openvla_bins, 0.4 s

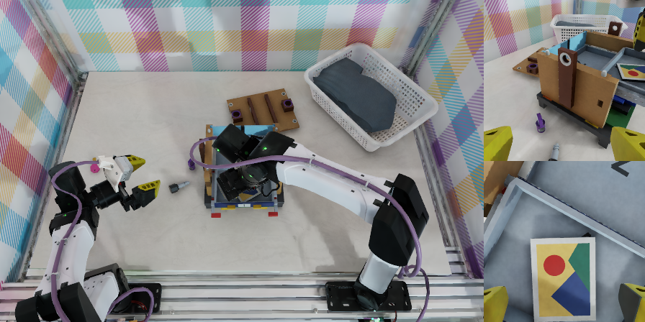R 5 48 897, -17 21 96, 86 -45 25, 77. L -226 30 884, 78 -42 46, 61 68 -41, 69. Camera 967, -1 -50 -87

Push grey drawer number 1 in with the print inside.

128 128 128 128 128 128 213 128 128 128 128 128 128 190
